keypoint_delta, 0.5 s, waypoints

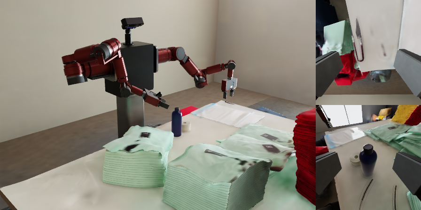R 44 636 1766, 87 47 16, 18 0 -98, 78. L 583 785 2373, 0 100 0, -75 0 -67, 78. Camera 858, 0 34 94, 100 0 0

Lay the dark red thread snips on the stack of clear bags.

R500500500500500500500501500 L515520508501499513479501495
